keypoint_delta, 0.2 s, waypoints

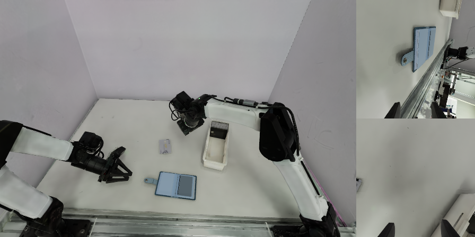R 60 558 600, -1 83 55, 84 -29 46, 48. L -185 599 366, 88 47 -7, 47 -88 -3, 33. Camera 664, 1 65 76, 100 -2 0

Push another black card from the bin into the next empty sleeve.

R532487513513508484491505496 L500500500503497500498505500
